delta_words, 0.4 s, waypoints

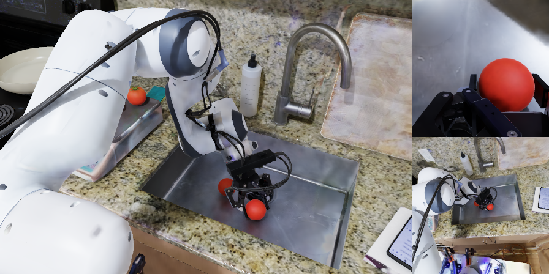R 151 802 632, 33 79 -52, -92 15 -35, 64. Camera 825, 0 63 77, 100 0 0

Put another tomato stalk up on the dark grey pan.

R left 1 up 3 close 46
